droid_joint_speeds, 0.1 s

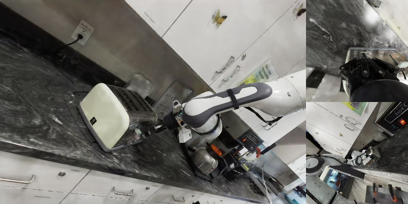R joints 6 17 3 -142 22 174 -33, 534 60 95, 25 8 -97, -31 95 0, 0. Camera 177 608 413, 63 -73 -27, -44 -62 66

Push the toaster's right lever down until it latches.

[-0.02, 0.03, 0.02, 0.01, 0.01, 0.02, -0.01, 1.00]
